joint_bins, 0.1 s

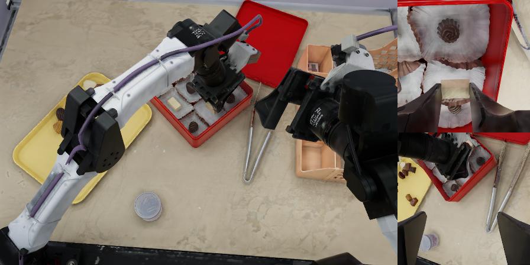R joints 18 57 60 -35 -5 28, 282 -177 263, 76 34 -56, 8 -90 -43, 87. L joints -40 151 145 -67 11 3, 397 -61 51, 10 -33 -94, -70 -69 17, 35. Camera -3 -43 808, 38 2 -92, 7 -100 1

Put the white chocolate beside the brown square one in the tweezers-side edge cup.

128 128 128 128 128 128 255 128 128 129 128 128 128 9
